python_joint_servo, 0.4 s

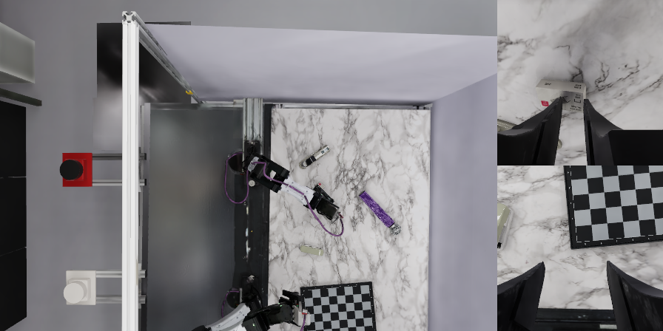R joints 25 34 43 -49 19 16, 195 -261 193, 79 1 -62, 2 -100 0, 67. L joints -31 98 56 -31 -8 14, 289 176 29, 32 -1 -95, -66 -72 -21, 23. Camera 52 286 1995, -3 0 -100, 100 1 -3
right.servo_j([0.444, 0.592, 0.746, -0.855, 0.337, 0.275])
right.gripper.move(0.067)
left.servo_j([-0.536, 1.711, 0.973, -0.537, -0.144, 0.251])
left.gripper.move(0.023)

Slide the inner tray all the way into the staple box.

right.gripper.move(0.068)
left.servo_j([-0.498, 1.685, 1.033, -0.627, -0.094, 0.270])
left.gripper.move(0.065)
